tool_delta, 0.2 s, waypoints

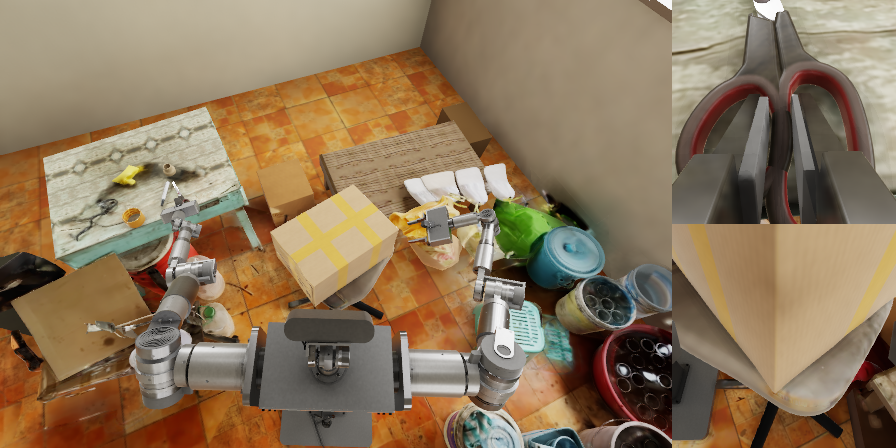R 338 1289 665, -85 52 2, 4 2 100, 79. L -698 1423 871, -29 64 71, 93 0 38, 8. Camera 1440, 2 88 48, 100 -2 0

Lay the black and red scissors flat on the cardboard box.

R499499504500499501501 L507500494500500499492
